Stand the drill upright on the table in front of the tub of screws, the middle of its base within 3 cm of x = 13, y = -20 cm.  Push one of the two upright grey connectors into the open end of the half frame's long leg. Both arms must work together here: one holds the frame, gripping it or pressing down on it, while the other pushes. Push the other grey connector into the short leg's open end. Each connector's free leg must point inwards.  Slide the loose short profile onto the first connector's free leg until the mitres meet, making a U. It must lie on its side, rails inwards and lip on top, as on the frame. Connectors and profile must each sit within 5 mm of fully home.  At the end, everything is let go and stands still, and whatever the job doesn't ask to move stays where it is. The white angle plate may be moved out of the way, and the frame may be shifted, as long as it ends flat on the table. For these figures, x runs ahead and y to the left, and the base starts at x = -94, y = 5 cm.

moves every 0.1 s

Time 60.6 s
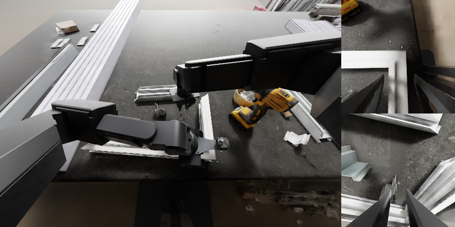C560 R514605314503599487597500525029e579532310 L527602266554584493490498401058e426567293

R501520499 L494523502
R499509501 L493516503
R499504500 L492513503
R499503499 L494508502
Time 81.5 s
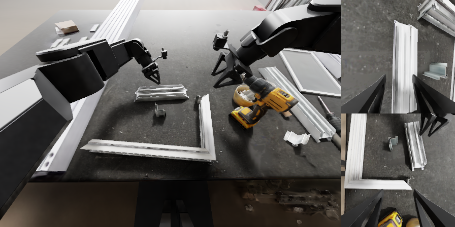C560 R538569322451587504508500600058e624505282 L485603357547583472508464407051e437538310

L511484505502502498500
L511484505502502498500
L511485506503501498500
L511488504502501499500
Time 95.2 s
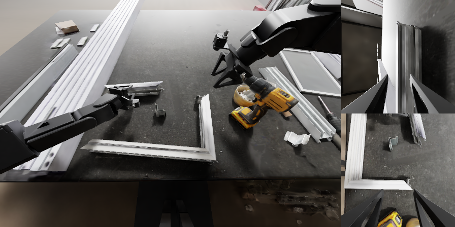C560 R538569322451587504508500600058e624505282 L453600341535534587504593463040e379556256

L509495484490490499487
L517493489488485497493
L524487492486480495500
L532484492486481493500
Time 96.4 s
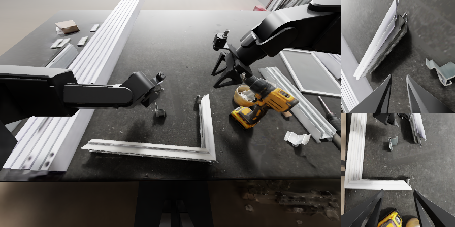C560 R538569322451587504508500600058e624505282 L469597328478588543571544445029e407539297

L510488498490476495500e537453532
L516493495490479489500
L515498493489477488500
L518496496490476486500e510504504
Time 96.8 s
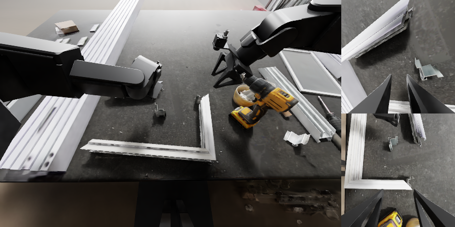C560 R538569322451587504508500600058e624505282 L474594324481596520591525468029e416530304

L520495496491478486500
L519495496491477486500
L517500493489477486500
L515500496492484490500
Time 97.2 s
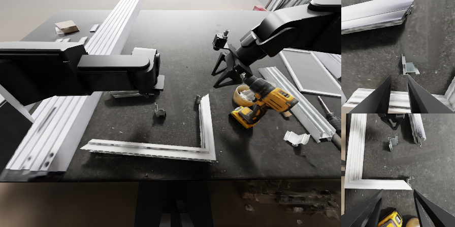C560 R538569322451587504508500600058e624505282 L480592323495600504600505497029e418534304

L511499498495490493500
L506500499497495497500
L504502498498498499500e502498501
L503503498
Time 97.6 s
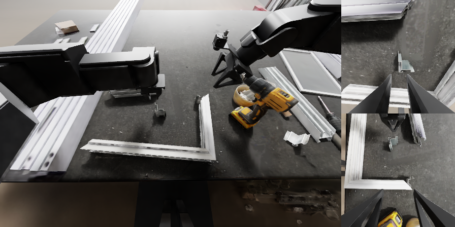C560 R538569322451587504508500600058e624505282 L482593321500600499600500504029e418535304

L503499502
L502499501
L502499501
hold
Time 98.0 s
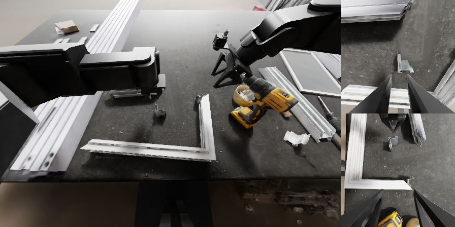C560 R538569322451587504508500600058e624505282 L482592322500600500600500504029e418535304

hold
hold
hold
R488500489500500501500 L500508502500499500500
R476500478 L500515504499498500500
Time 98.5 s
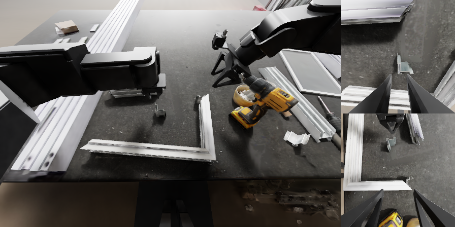C560 R537569322451587507511499599058e624505282 L482593323499600501600501505029e419536304

R461500458499497502500 L501524503499497499500
R451500449499495502500 L501532501498497499500
R446499441498493502500 L501531499498498499500e502519495
R447498441498494503500 L500528500e502514496
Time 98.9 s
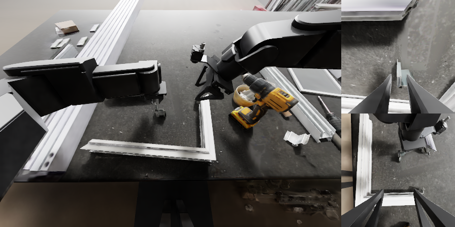C560 R519569307449586508513499599058e617508290 L483604324500600500600500508029e419543303

R449498442498494503500e466521532 L500517501
R450499442499494502500e457526535 L500516496
R449498443499495503500 L501509496
R449497441499494503500 L501504498
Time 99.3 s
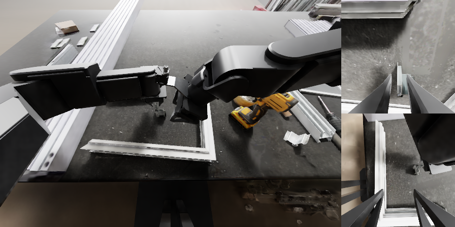C560 R499569289447585507514500599058e598516303 L482609323499600499600501508029e420546302

R451498444499494503500
R452500443498494503500
R454508454499495502500e419530517
R456517462499494501500e427532507 Le500497501
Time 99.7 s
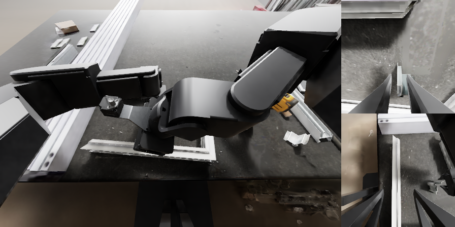C560 R479570271443582505509500600058e567525313 L483609323500600499600500508029e420546302

R458532481497498501500 Le500496501
R458540499 L499497501
R459547511499502499500 L499498501
R459548514
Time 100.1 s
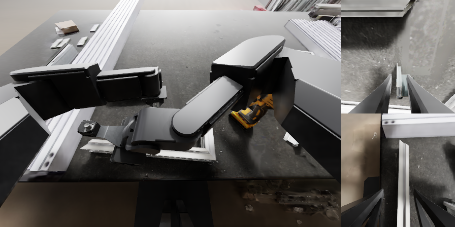C560 R462584269441581502507502600058e551537312 L483610323500600499600500508029e420546302

R470539514500503499500
R480528511e490522493
R492514505e497514495 L500498500
R497507501 L499498500
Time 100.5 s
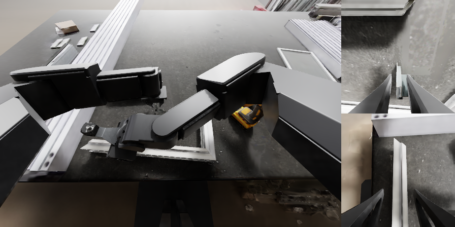C560 R456593272441581503509502600058e547544310 L483610323500600498600500508029e420546302

L499498501
L499498501
L499498501
hold
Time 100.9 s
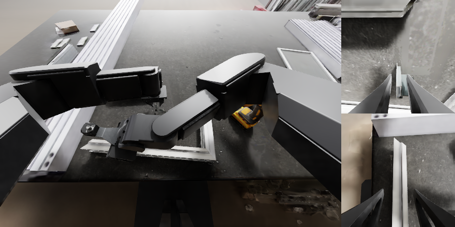C560 R456593272441581503509502600058e547545310 L483609323500600499600500508029e420546302

hold
hold
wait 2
L500499500500500500492
L500499500500500500492
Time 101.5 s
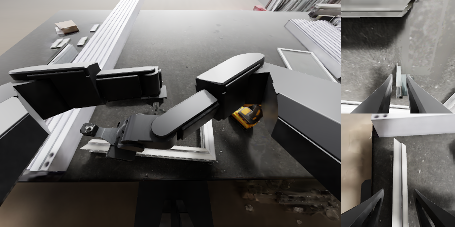C560 R455593272441581503509502600058e547544310 L483609323500600499600500508024e420545302

L500499500500500500485
L500500500500500500487
L500500499500500500489
L500500499500500500493
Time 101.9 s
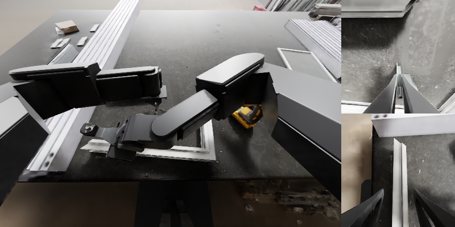C560 R455593272441581503509502600058e547544310 L483609323500600499600500508010e420545302

L500500499500500500495
L500500500500500500495
R499508501
R499518501501499500500
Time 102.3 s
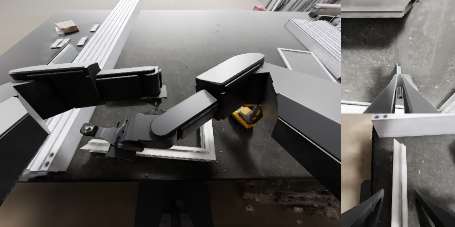C560 R455595273441580504508501600058e547545310 L483609323500600499600500508010e420544302

R501527502 L499483499
R503531500 L498467499
R503526502 L493447499502502499491
R504521502e506518493 L485440495502503499491
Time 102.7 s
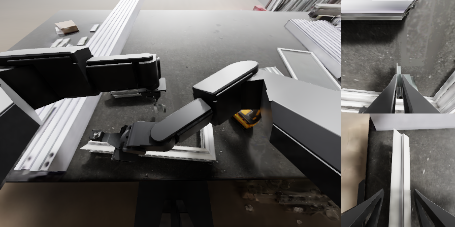C560 R454604272440580504506500600058e546550308 L481596323500600498600500508010e417536303

R503514502e507515494 L467453488503504499491
R505511501498502498500 L457467482502505498491
R504505504 L444485472500504498491
R503502503 L439492471501504498491e438480453
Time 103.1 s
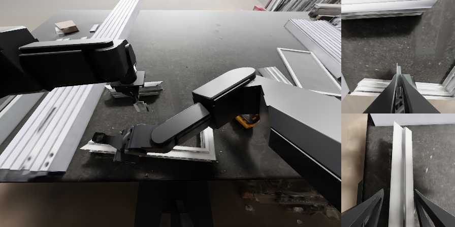C560 R454607272441581503507501600058e547553307 L463586315503600498600497503010e399524293

R503501503500501500492 L437495469501504498491e438478444
R503501503500501500492 L435493472503504499491
R503503503500501500485 L436496469501504499491
R503505503500501499485e507509496 L435498469501503500491
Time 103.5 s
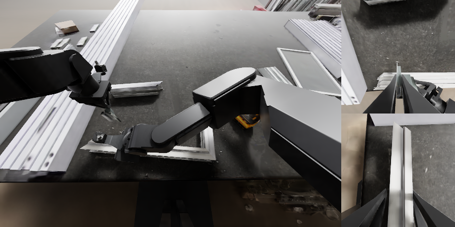C560 R454607272442581504506500600042e547553307 L438585304506600500600494495010e377517267

R503505502500501499485e507509496 L435498470501502500491
R502503499498501500485 L435498470501501499491
R501502500499500500485 L441504474501500500491
R501502500499500500492 L445512477500499501491
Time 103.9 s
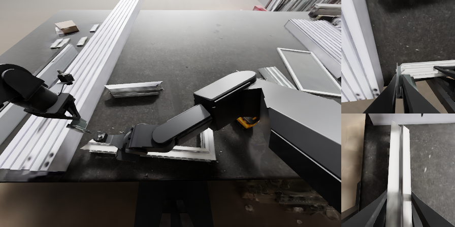C560 R455607273441581504507500600038e548555306 L417584293509600502599492487010e366510238

R502502500499500500492 L459527482
R502502500499500500492 L466540483497497501491
R502502500 L480545483496499501491
R501502500 L485545486497497502491
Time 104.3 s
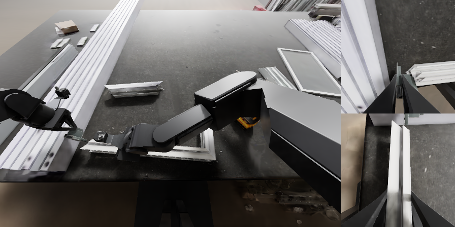C560 R455607273441581503507501600038e549555306 L408598288510599503599491488010e365510233

R501502500 L491538487497498502491
Re503507497 L494532489497500502491
Re503507496 L499521495
L498515496
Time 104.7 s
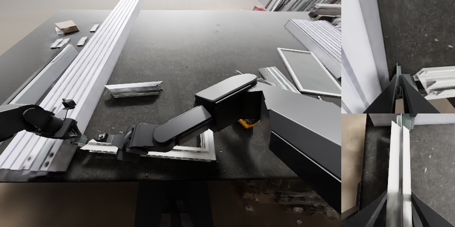C560 R454607273441580503507501600038e550557305 L406607285508600502599492489010e365512236

L498509498
L498506498
L499505497
L499505498
L499505498
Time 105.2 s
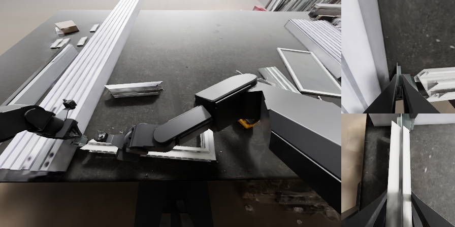C560 R454607273441580503507501600038e550557305 L406608285508600502599492489009e365512236

L499505498
L499503498
L499502499
L499502499
L500499498499499500491
L501497496498499500491
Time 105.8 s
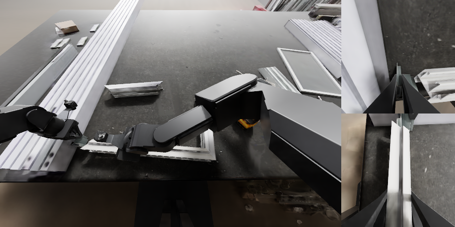C560 R454607273441580503507501600038e550557305 L406609285508600501599492489009e366513237

L505498496
L508498497
L511498498500500499491
L512499498
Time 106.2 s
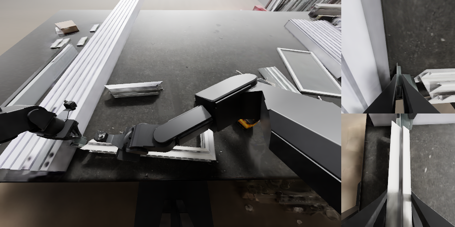C560 R454607273441580503507501600038e550557305 L405609285505600500600495492009e366513237

L512498497
L512498497499501497491
L511498498
L511498498499502498491
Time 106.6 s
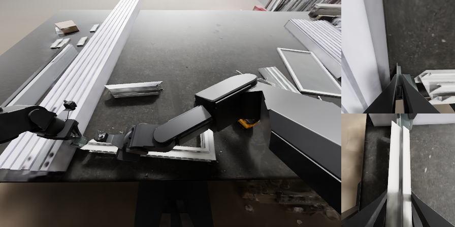C560 R454607273441580503507501600038e550557305 L405609285505600500600495493009e366513238

L511498498499502498491
L511498498500502498491
L511498498500502497491
L511498497500502497491
L507498498500502497491
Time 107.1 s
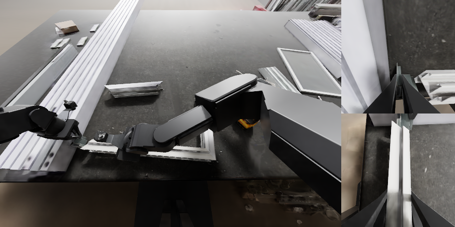C560 R454607273441580503507501600038e550557305 L405609285505600500600495492010e366513238

L504497498500502497491
L498496498
L496495499
L499496500
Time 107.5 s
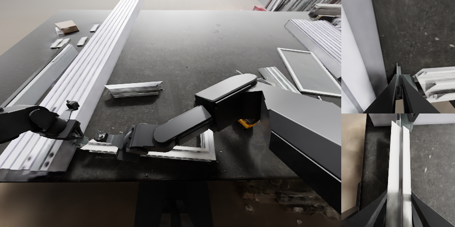C560 R454607273441580503507501600038e550557305 L407609285508600499599492489010e366513238

L499497500
L502497499
L505497498
L507497497
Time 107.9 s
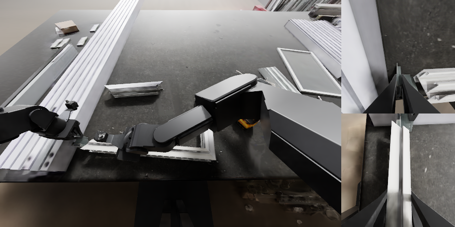C560 R454607273441580503507501600038e550557305 L406609285507600500599493491010e366513238

L507497497
L507497497
L508497498
L508497498
L508497498
L508497498
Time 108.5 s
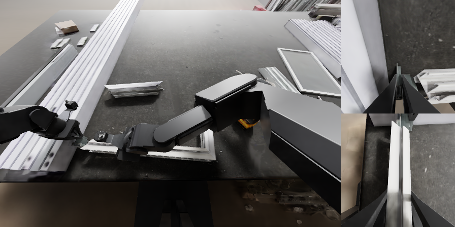C560 R454607273441580503507501600037e550557305 L406609285506600500599494492010e366513238

L508497497
L507497498
L503498500
hold
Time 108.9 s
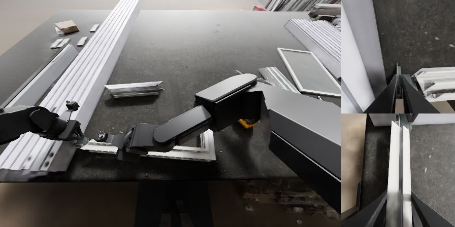C560 R454607273441580503507501600037e550557305 L408609284508600499599492491010e366513238

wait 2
L500499498499500502491
L500499496498500503491
L504499497498501502491
L504498498499500503491
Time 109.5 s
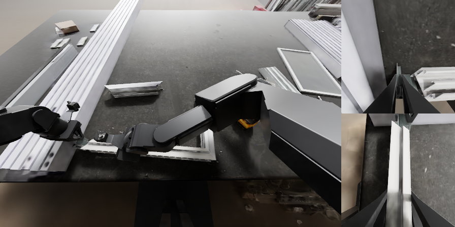C560 R454607273441580503507501600037e550557305 L408609283505600497600495493010e366514239

L506498499
L509498498
L508499499
L508499499
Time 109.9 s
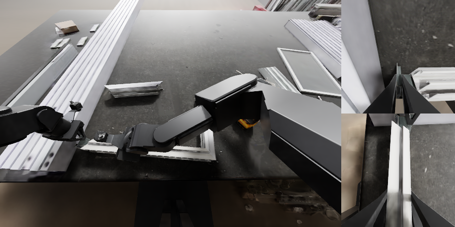C560 R454607273441580503507501600037e550557305 L411608283504600497600496493010e366515241

L507499499
L506499498
L507500498
L507500498
